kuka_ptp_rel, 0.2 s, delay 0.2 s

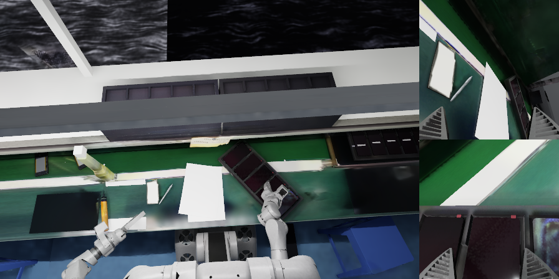R joints -100 1 4 -114 46 -28 -44, 395 -330 58, 54 -29 -79, -69 -69 -21, 83. L joints 108 54 -1 -60 -80 22 -69, 271 383 138, 67 -66 -34, -1 -47 88, 104. Camera 52 24 1540, 40 -1 -91, -5 -100 -1

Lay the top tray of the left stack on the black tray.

R: PTP_REL {A1 -1.83, A2 -2.99, A3 4.08, A4 -5.34, A5 2.16, A6 -8.68, A7 4.51}
R: GRIP(82.0)
L: GRIP(104.6)
